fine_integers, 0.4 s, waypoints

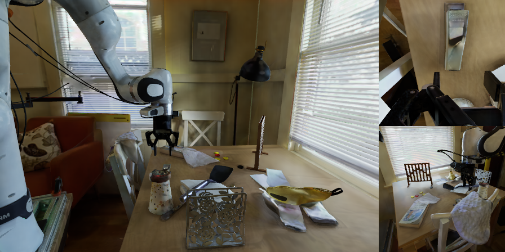R 452 213 136, -1 -1 -100, 91 -42 -1, 60. Camera 250 -526 424, 39 89 -21, 92 -40 1
45244,21257,13642,-26511,-16851,201,6025

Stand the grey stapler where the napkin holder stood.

45371,21314,13456,-26516,-16839,212,6051
